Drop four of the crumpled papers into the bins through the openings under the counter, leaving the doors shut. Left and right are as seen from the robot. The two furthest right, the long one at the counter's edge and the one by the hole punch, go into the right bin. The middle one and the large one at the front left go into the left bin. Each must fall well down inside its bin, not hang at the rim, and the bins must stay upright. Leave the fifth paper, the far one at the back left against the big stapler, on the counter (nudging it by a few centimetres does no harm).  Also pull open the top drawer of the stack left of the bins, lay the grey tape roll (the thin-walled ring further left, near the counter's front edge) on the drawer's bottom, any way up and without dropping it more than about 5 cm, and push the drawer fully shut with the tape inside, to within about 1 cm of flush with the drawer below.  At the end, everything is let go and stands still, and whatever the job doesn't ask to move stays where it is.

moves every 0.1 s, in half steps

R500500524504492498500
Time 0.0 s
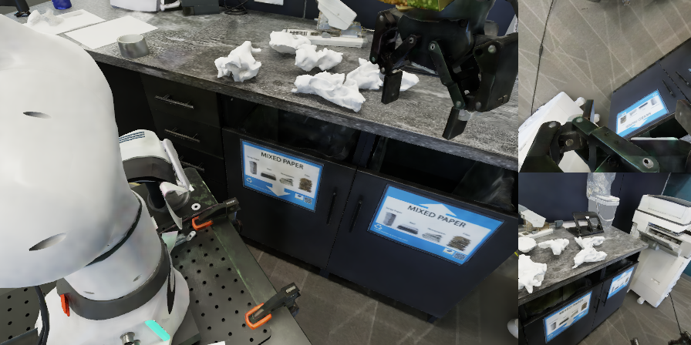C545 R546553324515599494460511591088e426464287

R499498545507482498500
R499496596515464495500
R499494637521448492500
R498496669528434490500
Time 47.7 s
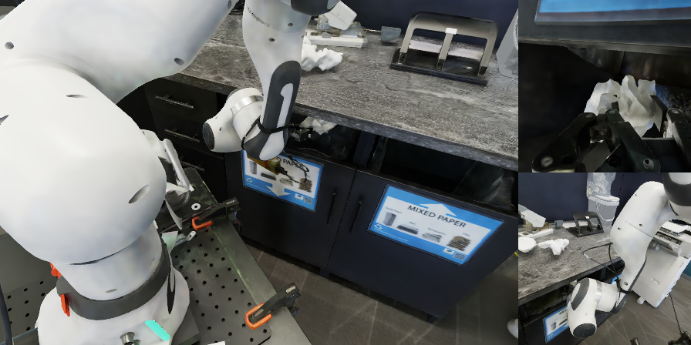C545 R537643446578532554439520577039e503513361

hold
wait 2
R500500497500502500540
R500500497500502500540
R498500496499502501540
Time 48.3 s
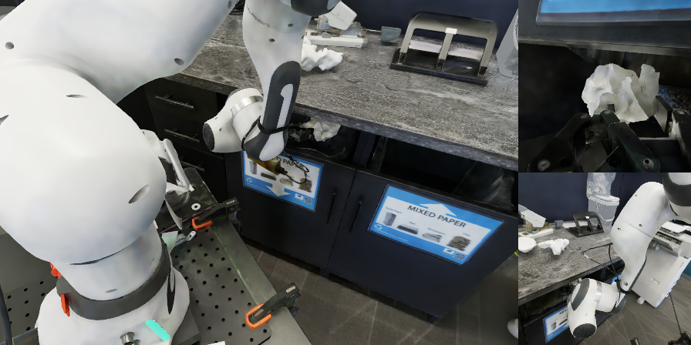C545 R537643445578532554439520577051e503513362

R498500496499502501540
R485494475496500507532
R472490456493500510524
R445480415485502522515e493420464
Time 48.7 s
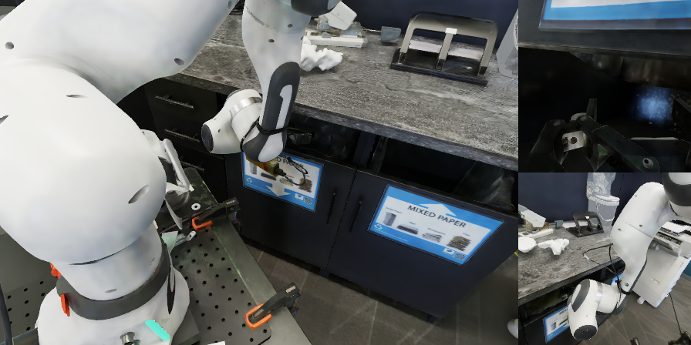C545 R535644443577534554439519576085e503511361

R424464379479502529506
R411430357475502539500
R407400347474502544500
R422362366477504544500
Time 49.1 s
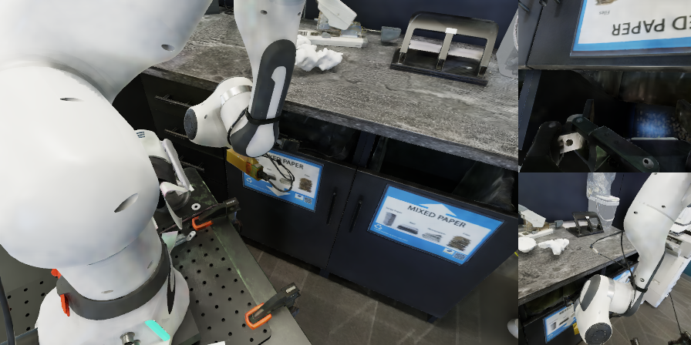C545 R523640428570553548436515576088e501498353

R437338388479506538500
R458342421484504529500
R472358445487502520500
R478376461488502516500
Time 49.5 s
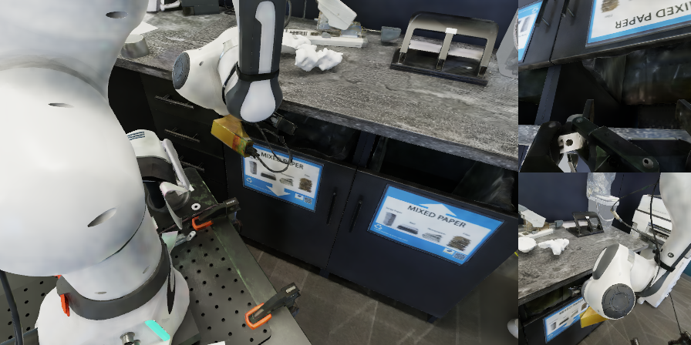C545 R517621421562566543437509577088e491476338

R480390468488502516500
R481376488488504519500
R483358504488506525500
R490354529490508523500
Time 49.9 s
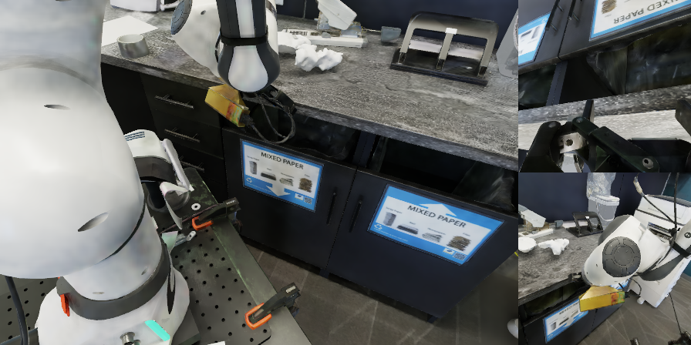C545 R516605421556575535440507580088e480467329

R495354550494506522500
R502370581495506520500
R506386600495506520500
R513402628495506520500
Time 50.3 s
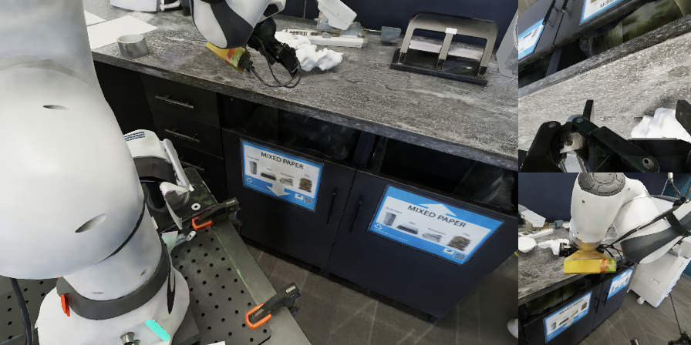C545 R517586432550581529446503584088e472463325

R520412648492508520500
R523426656492510520500
R520438665491508522500
R515460641492506520500
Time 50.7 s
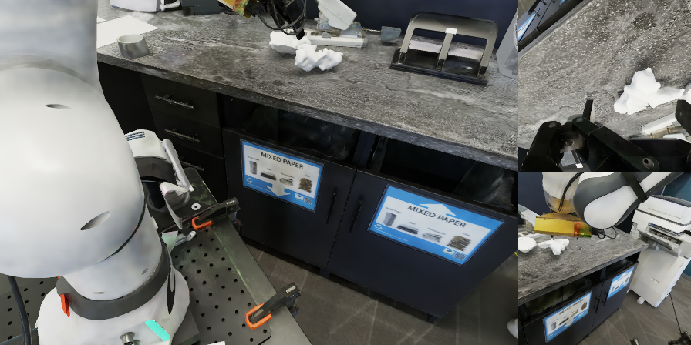C545 R521572452546585524452501588088e477466330

R511476616494504519500
R503492576495500514500
R496498545496498510500
R493498526496496507500
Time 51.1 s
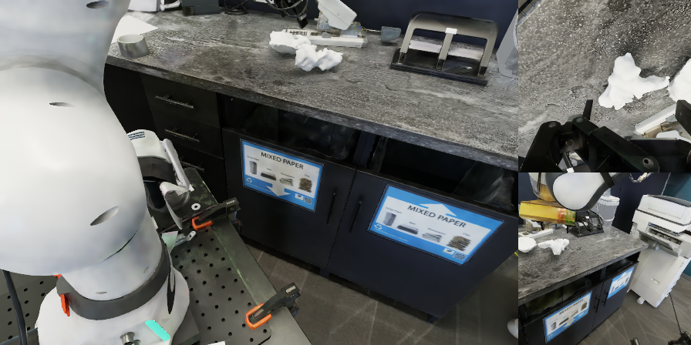C545 R524571462542588522454500589088e484472337

R489494515497496506500
R488488510
R488488508
R490488508
